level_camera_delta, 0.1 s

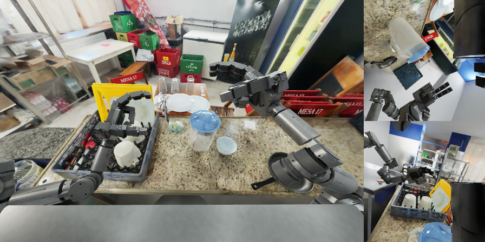R 132 241 352, -95 25 -19, 1 -58 -81, 162, tips -101 3 163, -214 -172 119, -193 -198 119, -51 -80 42, -35 -101 42. L -155 375 350, 98 21 -4, 1 13 99, 136, tips -106 20 158, -182 166 134, -159 189 135, -47 84 40, -28 103 41. Base. Camera 744, 0 73 68, 100 -1 0

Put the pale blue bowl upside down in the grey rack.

R500500500500500500499t500500500i501500501m501500501r500500500l500500500 L517483501499497484501i499501499m499501499l500500499 B500500500
